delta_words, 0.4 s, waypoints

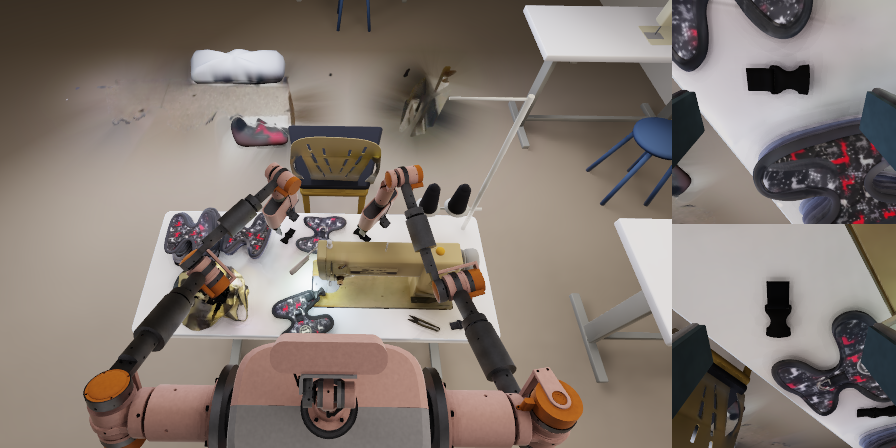R 124 1152 731, -12 99 11, -65 1 -76, 77. L -168 1161 745, 2 100 5, -48 5 -87, 78. Camera 1276, 0 84 54, 100 -1 0

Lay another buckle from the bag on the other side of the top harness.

done
